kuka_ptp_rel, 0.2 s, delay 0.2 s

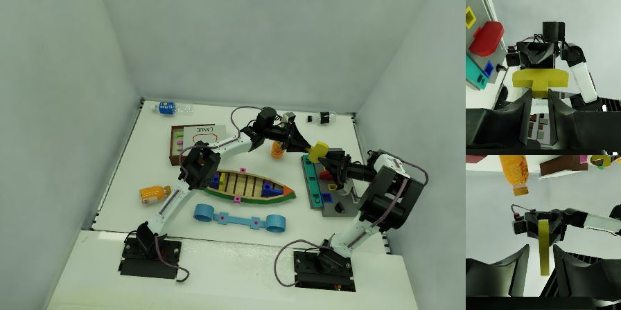R joints -29 101 66 -63 -67 92, 339 -297 186, 40 83 -39, -86 49 16, 36. L joints -42 146 124 12 55 -86, 371 -231 204, -11 -99 -10, 9 -11 99, 22. Camera -195 21 944, 56 2 -83, 7 -100 2

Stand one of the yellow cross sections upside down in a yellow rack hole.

R: PTP_REL {A1 0.00, A2 -0.07, A3 -0.05, A4 0.33, A5 0.09, A6 0.49}
R: GRIP(36.6)
L: GRIP(0.0)
